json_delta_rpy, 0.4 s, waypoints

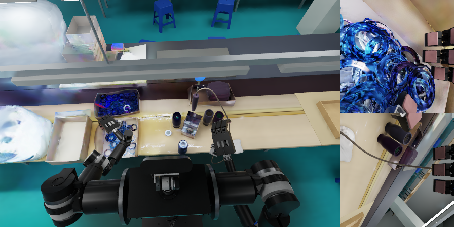R 380 -360 369, 72 50 -48, 69 -57 44, 76, tips -28 90 163, -11 169 193, -15 193 169, -13 212 140. L 657 490 52, 83 -19 -52, -11 -98 19, 60, tips -27 -96 159, -11 -172 181, -30 -179 146, -29 -197 118. Camera -98 -11 1467, 51 -2 -86, -6 -100 -1

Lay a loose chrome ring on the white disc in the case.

{"right": {"position": {"x": -0.2, "y": 0.1, "z": 0.0}, "thumb": {"thumb_x": -0.3, "thumb_y": 0.2, "thumb_z": -0.7}, "index": {"index_x": 0.1, "index_y": 0.4, "index_z": 0.4}, "middle": {"middle_x": -0.1, "middle_y": 0.0, "middle_z": 0.0}, "ring": {"ring_x": -0.1, "ring_y": -0.1, "ring_z": -0.1}}, "left": {"position": {"x": -0.5, "y": -1.0, "z": 16.6}, "index": {"index_x": 0.0, "index_y": -0.2, "index_z": 0.2}, "middle": {"middle_x": 0.2, "middle_y": -0.3, "middle_z": 0.2}}}
